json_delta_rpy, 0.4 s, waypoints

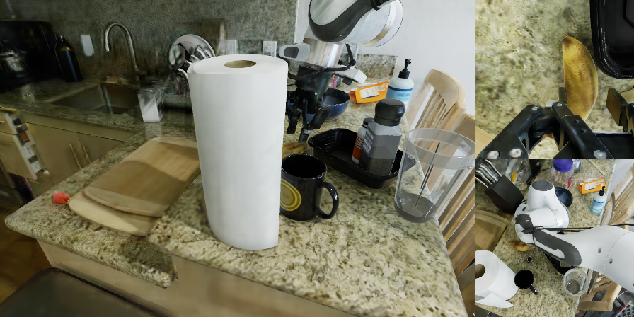R 676 81 60, 4 20 -98, -98 21 1, 46. Camera 270 566 373, 68 -51 -53, -60 -80 -2

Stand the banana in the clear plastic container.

{"arm": {"position": {"x": 0.3, "y": -2.4, "z": -39.7}, "rotation": {"roll": -0.7, "pitch": -0.2, "yaw": 0.9}, "grip": 0.54}}
